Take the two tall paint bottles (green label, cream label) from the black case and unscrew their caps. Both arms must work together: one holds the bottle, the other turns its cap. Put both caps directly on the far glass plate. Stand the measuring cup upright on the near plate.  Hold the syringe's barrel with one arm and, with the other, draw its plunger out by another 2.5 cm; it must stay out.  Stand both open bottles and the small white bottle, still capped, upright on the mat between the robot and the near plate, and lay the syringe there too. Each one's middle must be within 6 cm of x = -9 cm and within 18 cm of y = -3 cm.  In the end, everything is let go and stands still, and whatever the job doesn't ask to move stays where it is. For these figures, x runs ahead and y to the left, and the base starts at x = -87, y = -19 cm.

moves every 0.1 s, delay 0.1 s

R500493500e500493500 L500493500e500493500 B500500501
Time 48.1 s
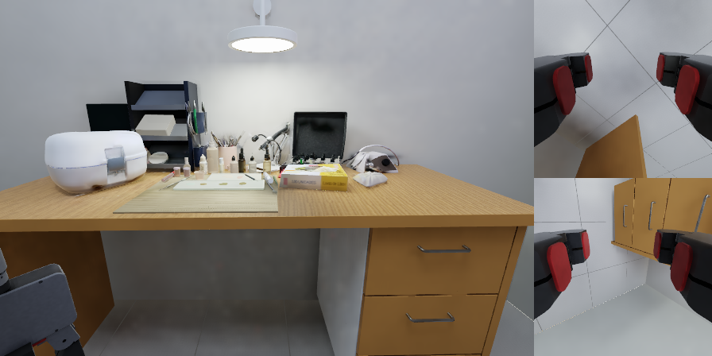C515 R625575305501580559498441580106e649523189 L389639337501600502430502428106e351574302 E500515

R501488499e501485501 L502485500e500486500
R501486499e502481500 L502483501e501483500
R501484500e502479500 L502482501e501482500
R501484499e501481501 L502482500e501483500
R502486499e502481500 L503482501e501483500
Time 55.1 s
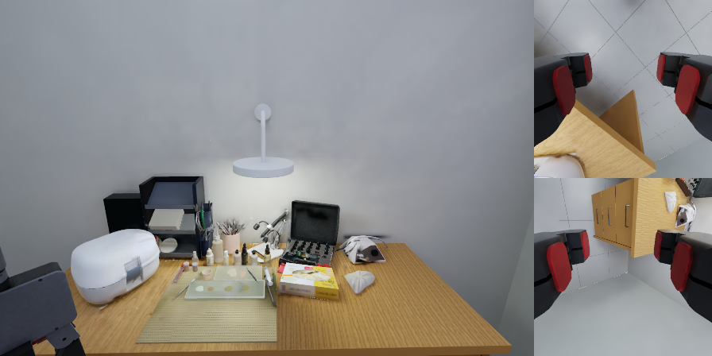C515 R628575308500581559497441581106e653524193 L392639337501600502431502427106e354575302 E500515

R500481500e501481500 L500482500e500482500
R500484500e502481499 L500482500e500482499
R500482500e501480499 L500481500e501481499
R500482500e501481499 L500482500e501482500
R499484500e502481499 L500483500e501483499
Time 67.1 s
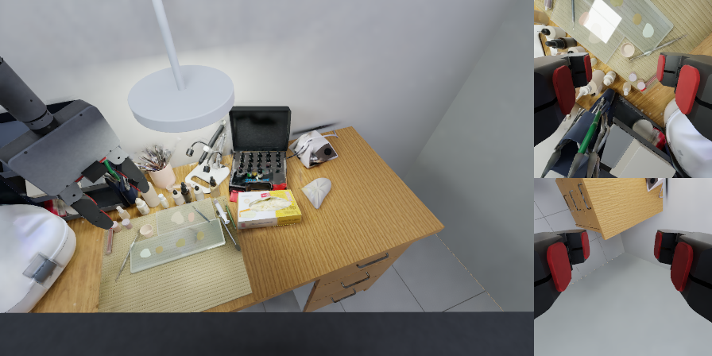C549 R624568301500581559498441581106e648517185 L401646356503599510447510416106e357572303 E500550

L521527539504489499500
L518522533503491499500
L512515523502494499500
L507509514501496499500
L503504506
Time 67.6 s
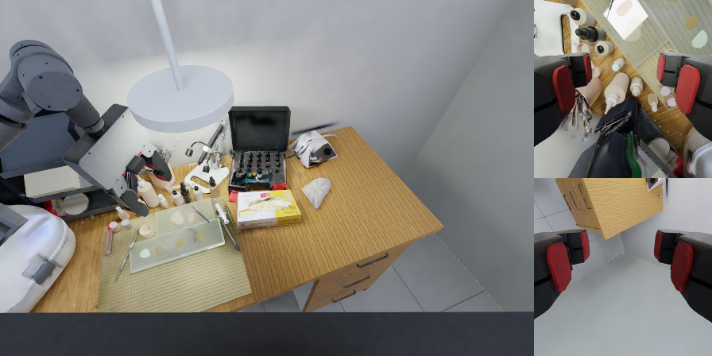C549 R624568301501581559498441581106e648517186 L409657371503599515461515409106e366577306 E500550

hold
hold
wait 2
L499506504501499501479
L498513508502498503479
L497515510502498503483
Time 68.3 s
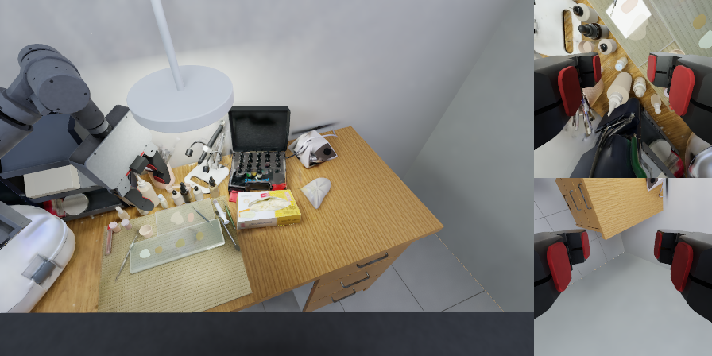C549 R624568301500581559498441581106e648517186 L409660373501599517462516409078e367578306 E500550

L496515511502498502488
L496517510501498502496
L497519508501499502477
L499518506
L499517504500500500506
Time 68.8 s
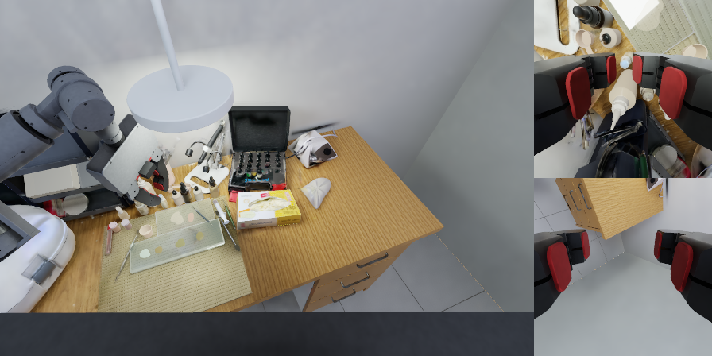C549 R624568301500581559498441581106e648517186 L407669378497598519464517408046e369582306 E500550

L500514503
L500513502
L500510502
L500508501500500500508
L500504501500500500466
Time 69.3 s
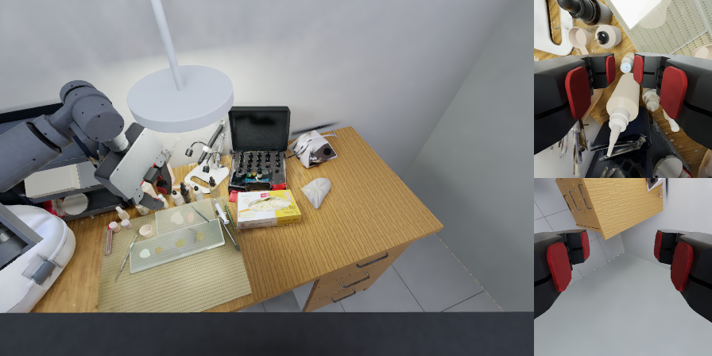C549 R624568301500581559498441581106e648517186 L407676379497598519464517408031e370584305 E500550

L500501500500500500460
L500500500500500500495
hold
hold
hold
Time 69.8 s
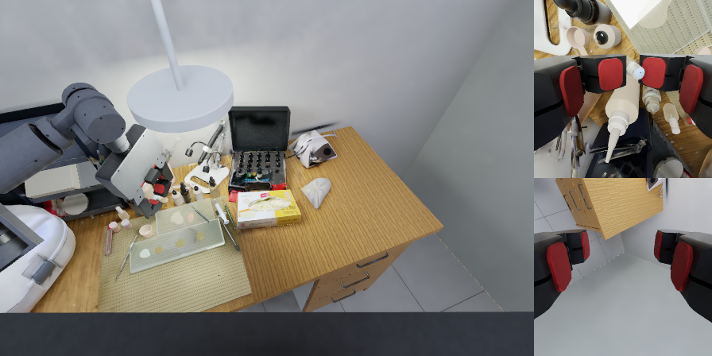C549 R624568301500581559498441581106e648517186 L407676379497598519464517408002e370584305 E500550

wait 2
L500498500
L500498500
L501493499
L500489498
L500480496
L501472494
L501477496
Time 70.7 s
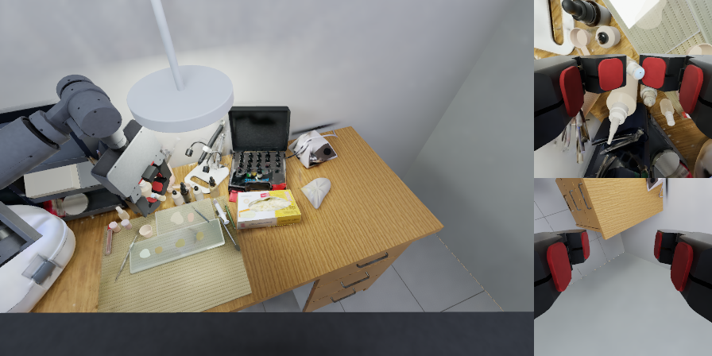C549 R624568301500581559498441581106e648517186 L407667377497598519464516408002e370582306 E500550

L500485497
L500492498
L500497500
hold
hold
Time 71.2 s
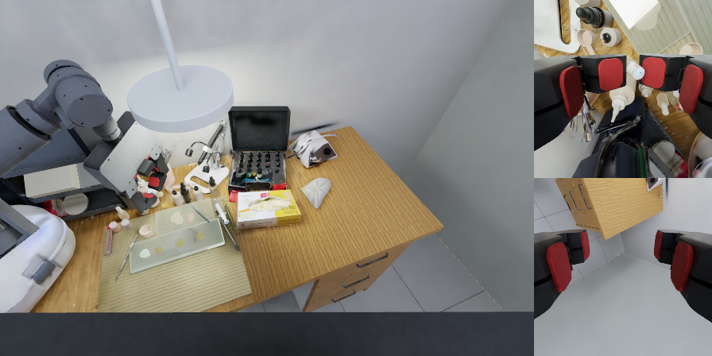C549 R624568301500581559498441581106e648517186 L407664377497598519464516408002e370580307 E500550

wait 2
L504500494
L508499488499500500499
L517498475497500500499
L525498464496499499499
L532498454496499499499
L535497448495499499499
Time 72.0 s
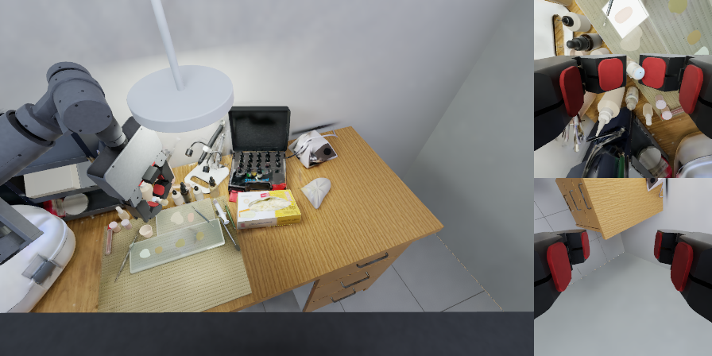C549 R624568301500581559498441581106e648517186 L417663362498599515466513407002e374583307 E500550

L537497446495499499499
L537497447495499499499
L538498448494499500499
L539498448494499500499e538512501
L544502452493499500499e543510500
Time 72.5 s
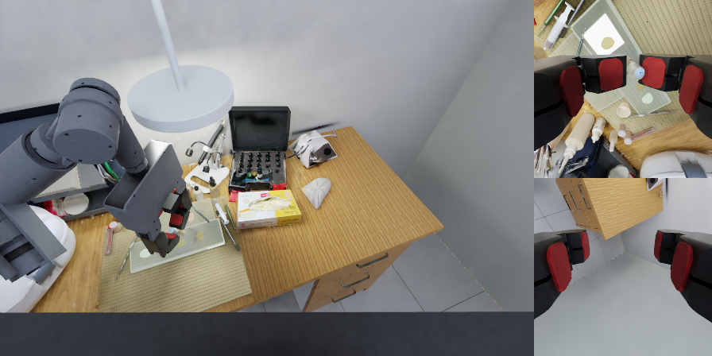C549 R624568301500581559498441581106e648517186 L441662331499600503469502405002e391588308 E500550

L547506456492499501499
L551512468490498503499
L555519478489497505499
L550522489490498505499
L544523496490499504499
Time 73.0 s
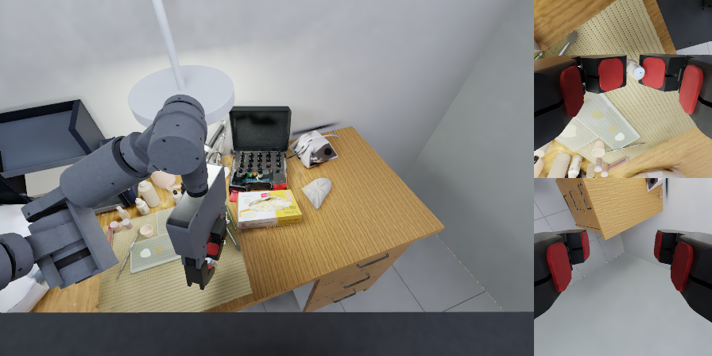C549 R624568301501581559498441581106e648517185 L465670318493599485472484405002e413587307 E500550

L528522499494499503499
L514520499498499501499
L506516500
L501514500
L501507500
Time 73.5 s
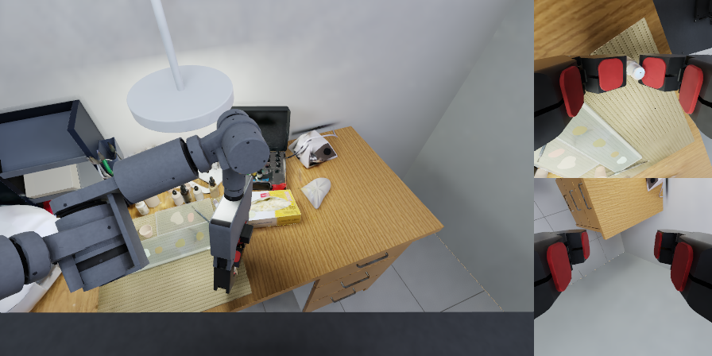C549 R624568301500581559498441581106e648517186 L473680317490597479474477406002e426583305 E500550

hold
hold
hold
L499501498
L499501496
L499499497500500500540
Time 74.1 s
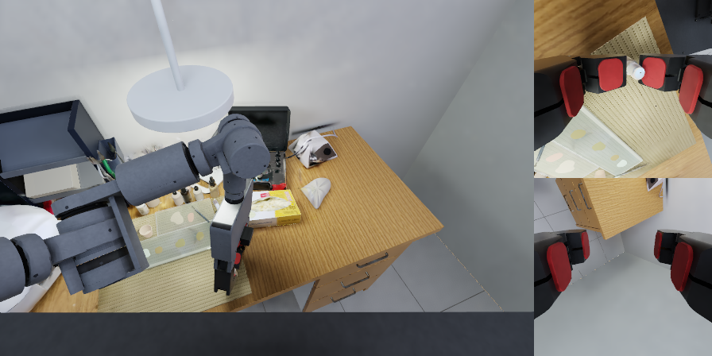C549 R624568301501581559498441581106e648517186 L473681317490597479474477406002e426584305 E500550

L499499497500500500540
L499496498500500500540
L499493499499500500540
L500488500499500500540
L501483501500500500530e504495500
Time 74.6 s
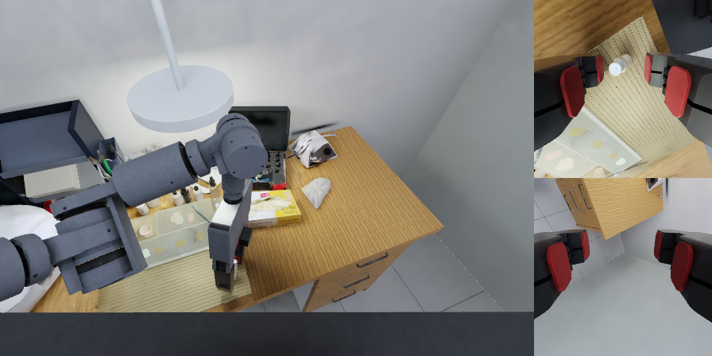C549 R624568301501581559498441581106e648517186 L472678317490597479474477406089e424585305 E500550

L497488501502498499522e494505500
L493494501503495498505
L484492503506489496500
L476488505508484494500
L462486509510482493500
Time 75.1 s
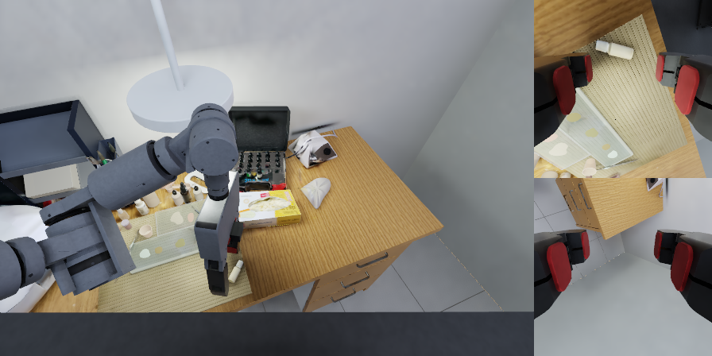C549 R624568301500581559498441581106e648517186 L466672317499599487487487402106e412591305 E500550

L452484513511481492500
L444487518508488495500
L439490523505496498500
L439492525503502500500e442485500
L440493526501506502500e444477501
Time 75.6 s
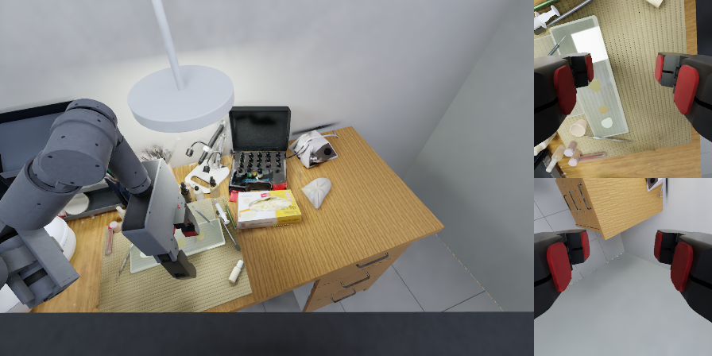C549 R624568301500581559498441581106e648517186 L437665328508600501503500400106e384597301 E500550

L440493528500508503500
L440495528500509502500
L446495525500508502500
L452495522500507502500
L468497515500505501500
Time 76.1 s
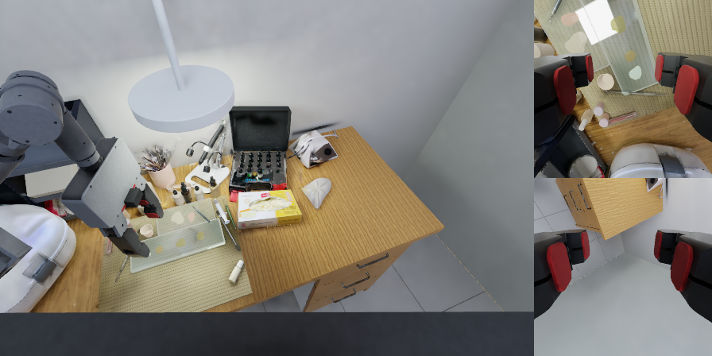C549 R624568301500581559498441581106e648517186 L406663343503600500487500401106e364588301 E500550

L481498509500502501500
L492499504
hold
hold
hold
